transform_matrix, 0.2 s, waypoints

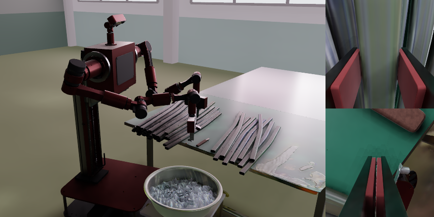R 518 20 39, 2 2 -100, 17 -98 -2, 1. L 458 332 67, 0 0 -100, 97 -26 0, 28. Camera 944 -1676 868, -32 88 -34, 94 34 0
right matrix: 0.985 0.173 0.022 0.518 0.172 -0.985 0.022 0.020 0.026 -0.018 -0.999 0.039; gripper: 0.001
left matrix: 0.262 0.965 -0.003 0.458 0.965 -0.262 0.002 0.332 0.001 -0.004 -1.000 0.067; gripper: 0.028

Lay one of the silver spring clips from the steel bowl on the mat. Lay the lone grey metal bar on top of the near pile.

right matrix: 0.985 0.170 0.022 0.517 0.169 -0.985 0.024 0.037 0.026 -0.020 -0.999 0.027; gripper: 0.000
left matrix: 0.268 0.964 -0.004 0.452 0.964 -0.268 0.000 0.339 -0.001 -0.004 -1.000 0.058; gripper: 0.000
